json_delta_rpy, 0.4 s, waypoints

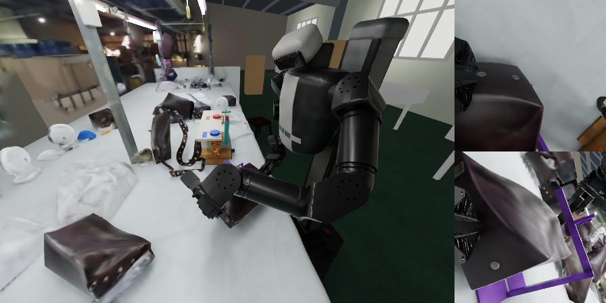R 170 -18 73, 73 65 -20, 57 -75 -33, 11. L 442 165 100, -12 -62 -78, -81 -39 44, 9. Camera 482 658 662, -15 -84 -52, -98 18 -1

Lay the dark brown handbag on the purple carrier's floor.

{"right": {"position": {"x": 4.8, "y": -7.0, "z": 6.0}, "rotation": {"roll": 0.8, "pitch": -0.9, "yaw": -1.8}, "grip": 0.11}, "left": {"position": {"x": -5.3, "y": -17.3, "z": 0.0}, "rotation": {"roll": -0.9, "pitch": 1.2, "yaw": -1.0}, "grip": 0.11}}
